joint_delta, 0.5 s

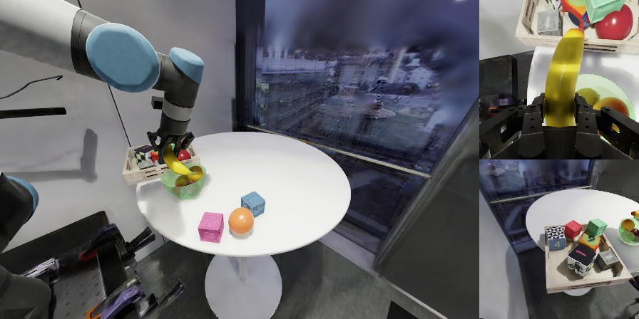R joints -198 -92 115 -95 -70 -103, 418 94 162, -17 41 -89, 97 -10 -23, 32. Camera 249 -411 403, 61 62 -48, 71 -70 -1

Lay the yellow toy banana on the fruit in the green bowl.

R503527541433502501468
